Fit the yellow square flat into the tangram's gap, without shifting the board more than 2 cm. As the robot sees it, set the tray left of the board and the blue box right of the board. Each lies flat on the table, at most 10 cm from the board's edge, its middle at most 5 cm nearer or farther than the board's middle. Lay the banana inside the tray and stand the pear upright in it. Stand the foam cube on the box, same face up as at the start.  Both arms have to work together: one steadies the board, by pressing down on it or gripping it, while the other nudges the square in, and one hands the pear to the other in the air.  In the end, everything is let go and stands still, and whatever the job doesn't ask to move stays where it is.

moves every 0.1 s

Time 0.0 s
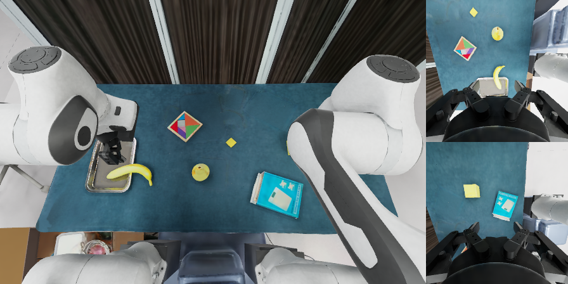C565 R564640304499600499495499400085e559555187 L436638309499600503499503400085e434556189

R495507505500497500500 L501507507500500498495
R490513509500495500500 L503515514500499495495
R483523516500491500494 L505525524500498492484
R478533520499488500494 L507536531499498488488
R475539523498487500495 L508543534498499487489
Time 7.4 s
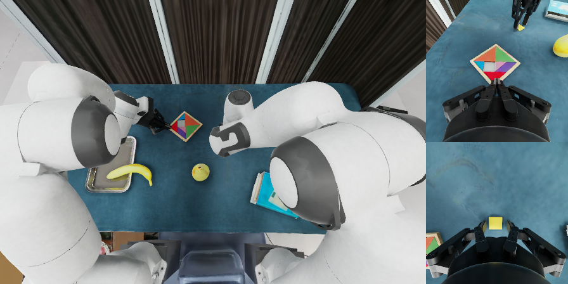C565 R520713346500600500570500429052e547566273 L447710363562578508514498401001e434572285

R500507502 L498514509
R500506502 L498512510
R500505501 L498511510
R499503502 L498511510
R499501502 L498511510
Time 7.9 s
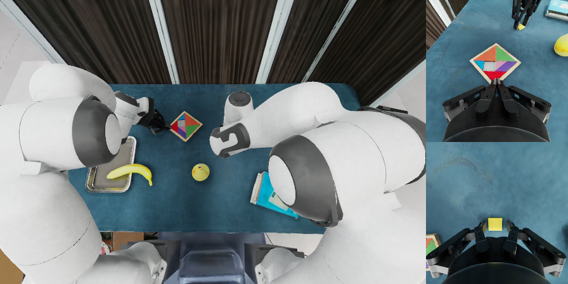C565 R520715346500600501570500429052e547567274 L447711364562578508514499401001e434572285

R499501502 L498511508
R499501502 L498511506
R499501502 L498511504
R499501502 L498510502
R499501502 L498510501
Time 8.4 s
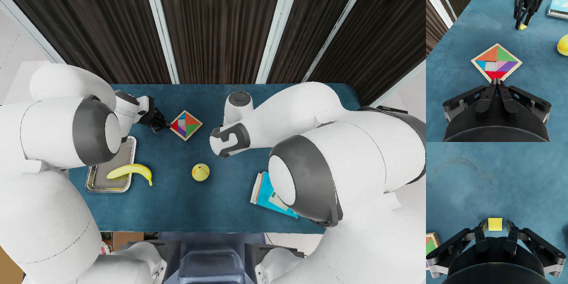C565 R520715346500600501570500429052e547567274 L447711366562578509514500401001e434573286

R499501502 L498510500
R499501502 L498510500
R499501502 L498510500
R499501502 L498510500
R499501502 L498510500
R499501502 L498510500
R499501502 L498510500
R499501502 L498510500
R499500503 L498510500
R498499503 L498510500
R498498504 L498510500
R498497504 L498510500
R498497504500500500491 L498510500
R498497503500500500491 L498510500
R499498502499500500486 L498510500
R499498501499500500494 L498510500
R499499501499500500486 L498510500
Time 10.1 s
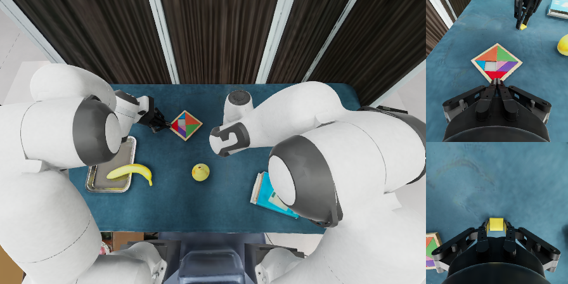C565 R520714347500600501570501429037e547567274 L447711366562578509514500401001e434573286

R499499501499500500491 L498510500
R499499500499500500463 L498510500
R499500500499500500469 L498510500
R499500498499500500469 L498510500
R499500498499500500469 L498510500
R499500498 L498510500
L498510500
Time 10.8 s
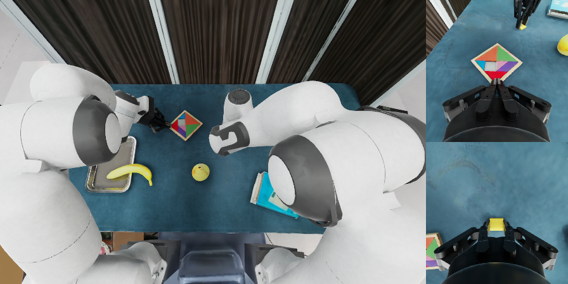C565 R520714347500600501570500429031e547567274 L447711366562578509514500401001e434573286

L498510500
L498510500
L498510500
L498510500
L498510500
L498510500
L498510500
L498510500
L498510500
R499489500 L498510500
R498478500 L498510500
R485473506500505500490 L498510500
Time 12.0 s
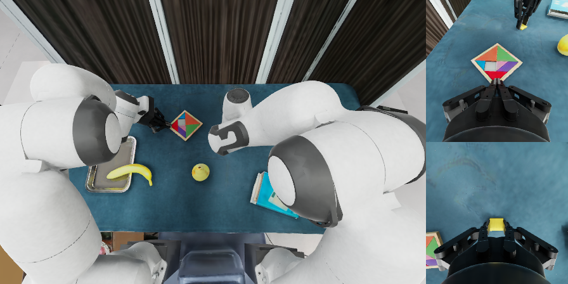C565 R519713347501600499571499429031e546567274 L447711366562578509514500401001e434573286

R474469511501510501490 L498510500
R468470513501512501490 L498510500
R461477515501513500490 L498510500
R459485516501514500472 L498510500
R456491518501515500469 L498510500
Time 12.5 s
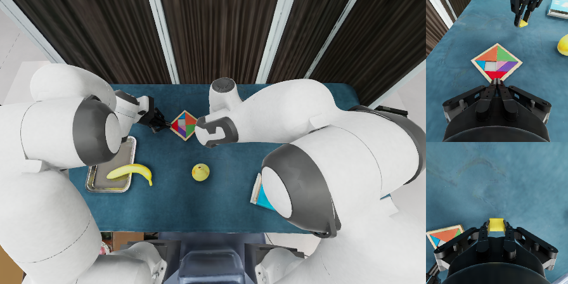C565 R507706351500600500561499420031e544566272 L447711366562578509514500401001e434573286

R467497517501512500469 L498510500
R467501519501513500469 L498510500
R467502522500514500490 L498510499
R463502524500515500490 L498510500
R469500522501512500490 L498510500
